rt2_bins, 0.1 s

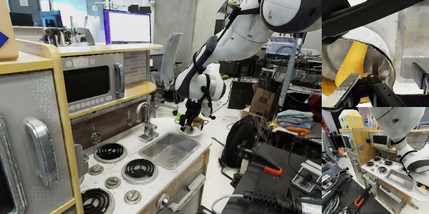R 694 -331 118, 27 -5 -96, -1 100 -5, 50. Camera 248 400 552, 59 -71 -37, -76 -65 4

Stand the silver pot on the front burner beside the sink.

0 128 128 128 128 128 128 104
